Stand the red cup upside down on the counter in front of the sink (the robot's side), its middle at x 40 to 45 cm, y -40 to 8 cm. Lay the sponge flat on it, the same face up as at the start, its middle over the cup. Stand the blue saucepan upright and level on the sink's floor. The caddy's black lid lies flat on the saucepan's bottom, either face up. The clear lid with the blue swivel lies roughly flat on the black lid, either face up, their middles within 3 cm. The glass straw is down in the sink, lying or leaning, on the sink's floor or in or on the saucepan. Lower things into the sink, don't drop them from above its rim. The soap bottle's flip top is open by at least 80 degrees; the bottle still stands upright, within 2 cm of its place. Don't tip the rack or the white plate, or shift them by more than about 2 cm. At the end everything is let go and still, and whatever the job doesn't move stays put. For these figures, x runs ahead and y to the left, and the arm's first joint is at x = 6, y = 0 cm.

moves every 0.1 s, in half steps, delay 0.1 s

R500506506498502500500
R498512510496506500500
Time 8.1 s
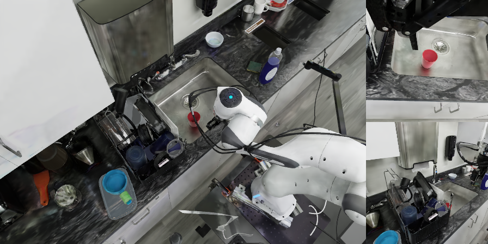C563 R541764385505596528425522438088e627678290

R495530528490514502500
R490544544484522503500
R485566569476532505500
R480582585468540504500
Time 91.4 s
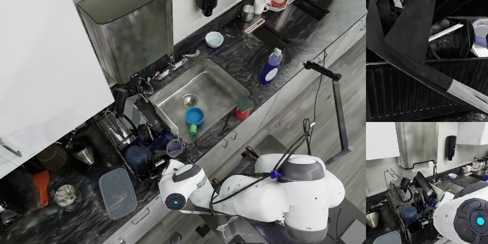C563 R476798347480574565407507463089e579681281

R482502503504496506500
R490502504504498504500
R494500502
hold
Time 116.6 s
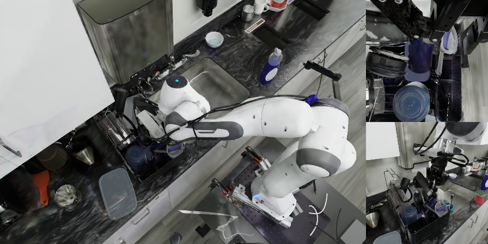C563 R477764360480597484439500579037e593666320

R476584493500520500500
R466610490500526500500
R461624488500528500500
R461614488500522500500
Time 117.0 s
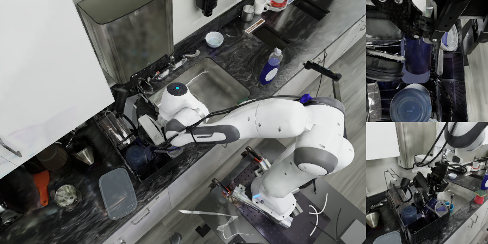C563 R476776358479597485446501584037e590667323

R462600490502514502500
R466576494502508502500
R468558498504506502500
R474536501504504500464
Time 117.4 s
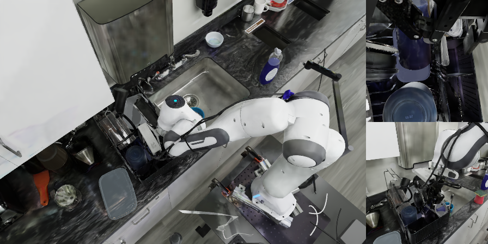C563 R473788357478596485450502587037e584668327

R478522501504504500464
R480512501504502500467
R480506503504502502477
R480506503504502502486
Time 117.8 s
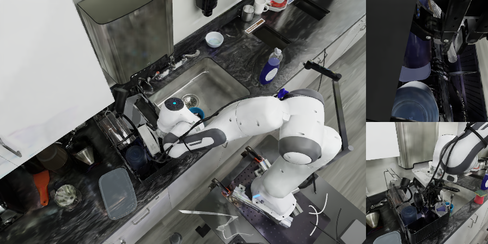C563 R473790357478596485451502587009e582668329

R480506503504502500491
R482506501504502500491
R482506501502500500491
R476496497
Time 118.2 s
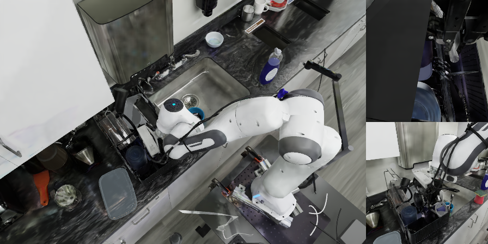C563 R472790357478597487451501587009e582668329

R470486495
R451460486
R433436477
R417410468
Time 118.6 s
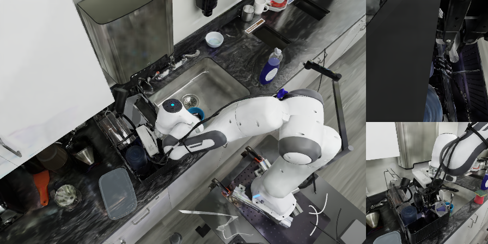C563 R469788356478597488452499587009e582668329

R414394466
R410382465
R409378467
R411362472
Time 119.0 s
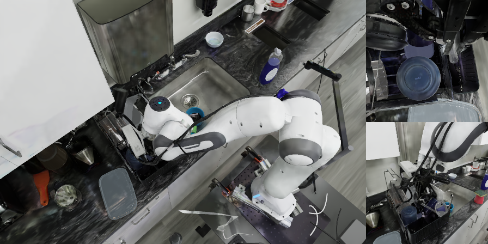C563 R457772349476597489451499587009e581668328

R415348476500498496491
R438328489502494490491
R464316500505492486491
R487328515507490484491
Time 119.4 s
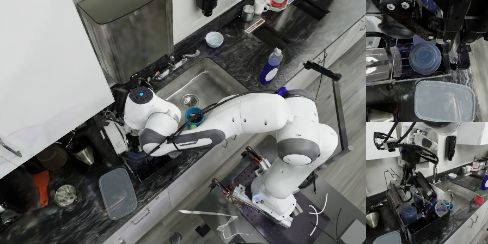C563 R447748346478597491450497586009e579669329

R503344528507490484491
R520384549507488482491
R533418566507488482491
R533456568505488484491
